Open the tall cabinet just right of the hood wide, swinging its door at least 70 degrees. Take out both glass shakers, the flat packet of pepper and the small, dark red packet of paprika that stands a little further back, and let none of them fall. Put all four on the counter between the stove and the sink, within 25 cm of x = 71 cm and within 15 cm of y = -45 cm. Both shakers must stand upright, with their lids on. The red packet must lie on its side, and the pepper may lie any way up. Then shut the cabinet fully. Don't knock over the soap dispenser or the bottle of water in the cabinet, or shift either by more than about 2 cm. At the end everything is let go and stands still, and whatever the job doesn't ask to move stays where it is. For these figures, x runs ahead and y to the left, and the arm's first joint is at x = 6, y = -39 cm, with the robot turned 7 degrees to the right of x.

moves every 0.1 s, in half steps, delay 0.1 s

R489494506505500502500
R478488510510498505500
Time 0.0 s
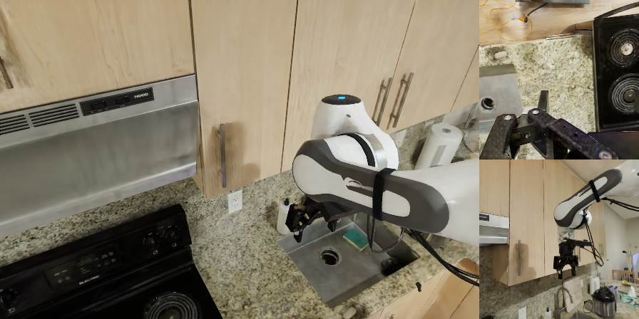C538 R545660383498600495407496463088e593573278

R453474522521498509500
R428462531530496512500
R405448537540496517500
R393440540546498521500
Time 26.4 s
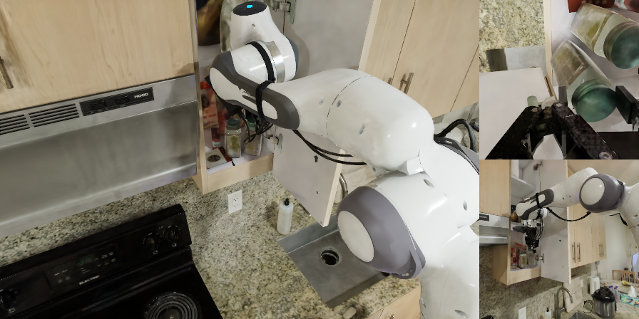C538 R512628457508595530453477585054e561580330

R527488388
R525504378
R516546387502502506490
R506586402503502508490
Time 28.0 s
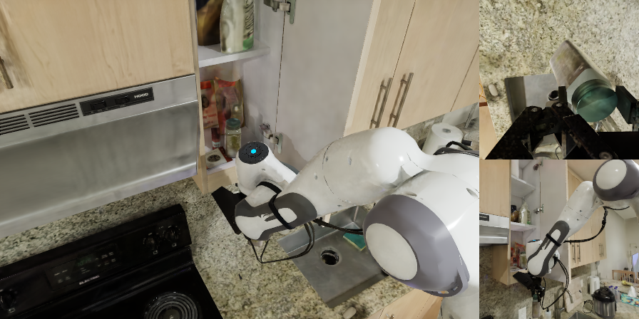C538 R515700430508595530452477584054e562578325

R487706558501506504490
R486706571
R486704588
R486704601
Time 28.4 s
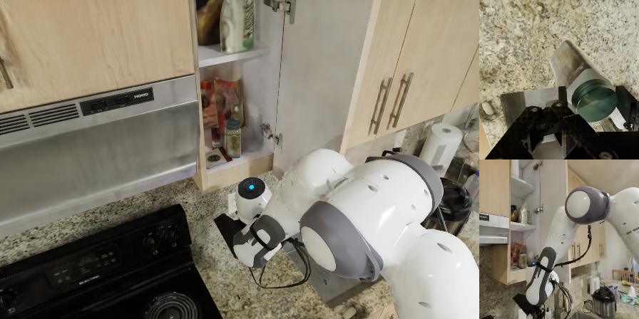C538 R515729434509595530453477585054e547592338

R488702611
R487700616
R486684606502504506490
R485670593502504506490
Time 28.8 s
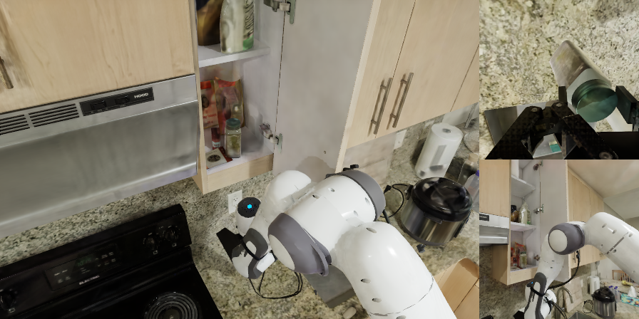C538 R516757446510595530453478585054e539613353

R483650570502504506490
R480636550501502508490
R481612535501504508490
R484592525501504508490
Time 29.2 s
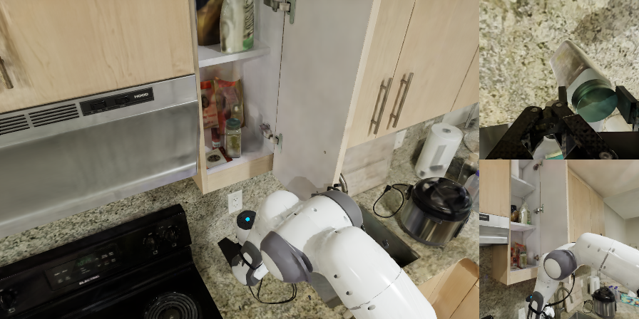C538 R516778453511595530452478585054e537633362

R489570521501504508490
R490556519501506508490
R491548516501506508490
R492546514501506508490
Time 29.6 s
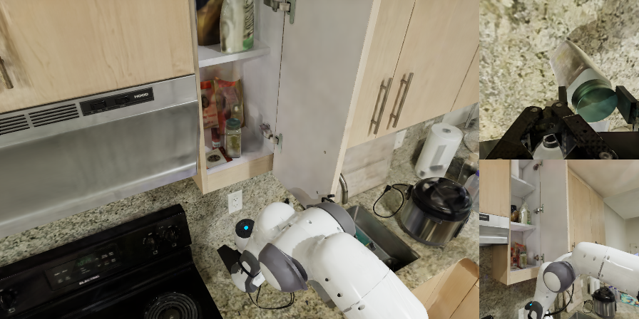C538 R515787455511595531451478584054e536643364

R495544510501506508490
R497546510499508509490
R499536509499508509490
R497528510500508511490
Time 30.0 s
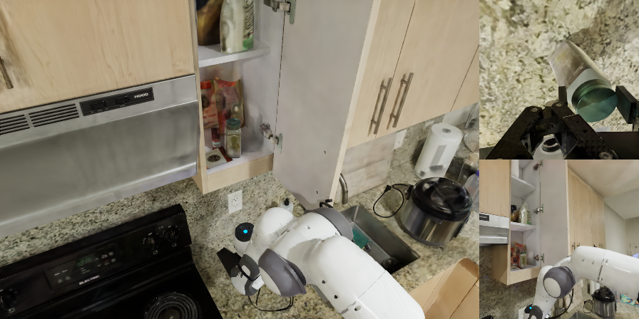C538 R515791455511595531450478584054e536647364

R496520508499508509490
R496514506499508509490
R498514505499508509490
R497514503499508509490
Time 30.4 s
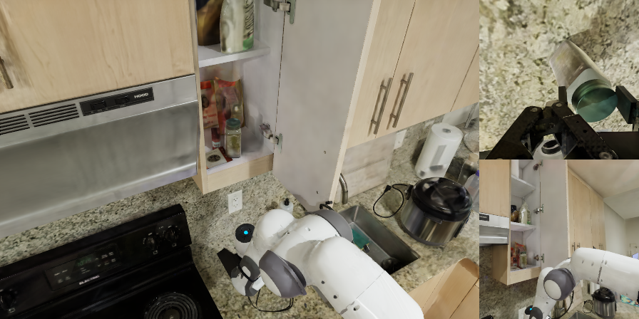C538 R514793456510595531451478584054e537649365

R500512504500506506490
R501510504
R499506503
hold
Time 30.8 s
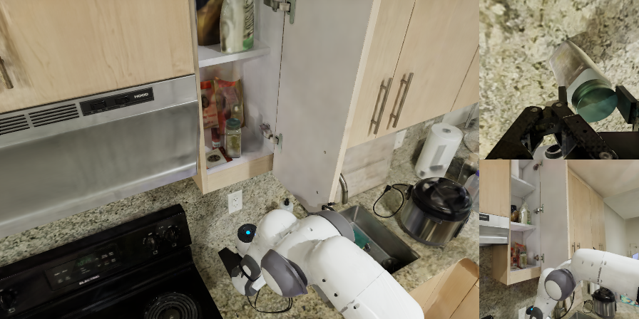C538 R515794456508595531454476586054e538650365

hold
hold
hold
hold
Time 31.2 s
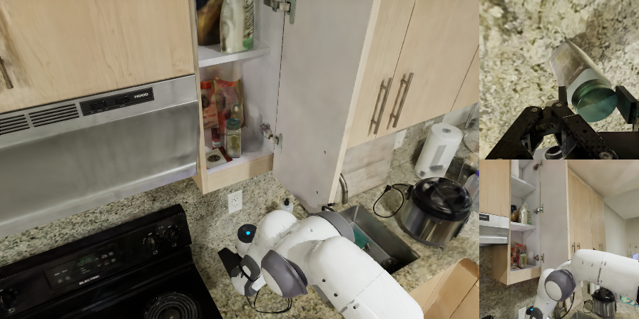C538 R514794457508595531455476586054e538651365

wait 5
R502498499500500500514
R502498499500500500514
R502498499500500500514
R503500497499500498508
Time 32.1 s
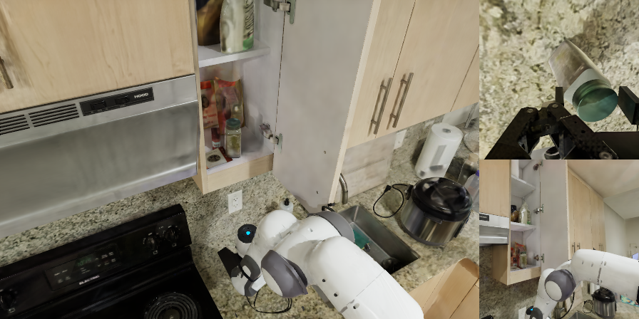C538 R514794457507595531455475586068e538651365

R505500496
R505500496
R505500496
R505500496
R503500497
R502502495
R502502495
R502484495
R502466495
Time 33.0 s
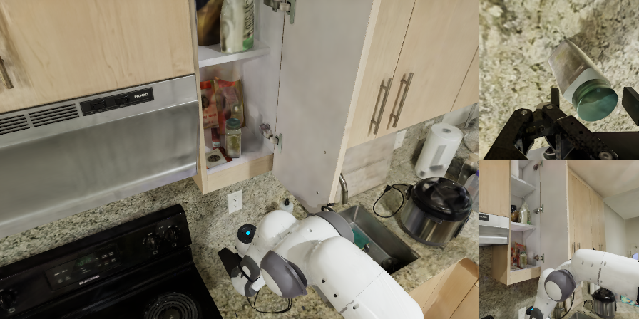C538 R514794457508595531454476585068e538650365

R501430491
R500398487498498501500
R498368471497488497500
R499350451497480492500
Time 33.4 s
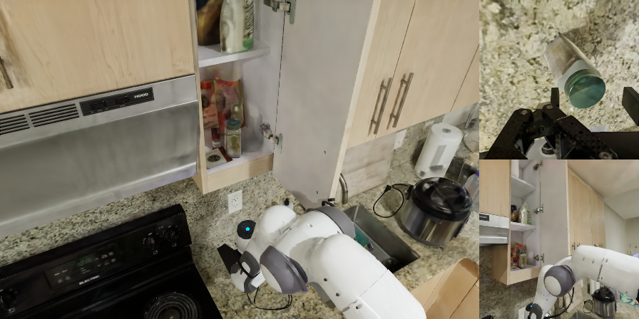C538 R513787457508594532453475585068e537644364

R501332427497468486500
R501322406496458482500
R501312393495452481500
R504306385495448481500
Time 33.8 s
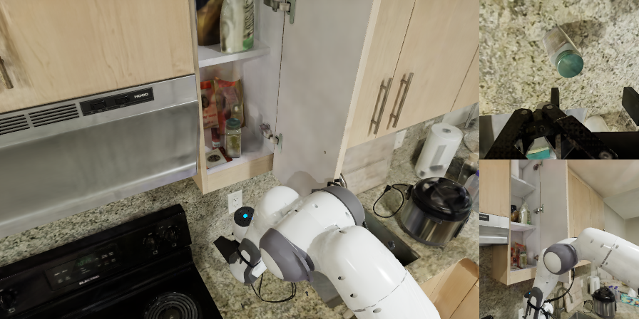C538 R511765452508594534439477576068e536624357

R508300384497448480500
R509296386497446480500
R510290394497446480500
R509284405497446482500
